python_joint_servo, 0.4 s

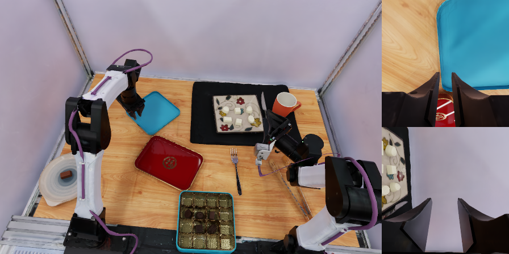R joints -3 97 27 71 -48 -89, 412 -226 180, 71 71 0, 0 0 100, 43. L joints -4 130 112 -61 -10 -51, 467 276 61, 20 16 -97, 74 -67 4, 20. Camera -110 20 847, 56 2 -83, 8 -100 3
right.servo_j([-0.056, 1.695, 0.472, 1.237, -0.842, -1.556])
right.gripper.move(0.043)
left.servo_j([-0.069, 2.277, 1.956, -1.062, -0.175, -0.889])
left.gripper.move(0.020)

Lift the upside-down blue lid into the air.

right.gripper.move(0.044)
left.servo_j([-0.064, 2.291, 1.925, -1.036, -0.204, -0.908])
left.gripper.move(0.019)
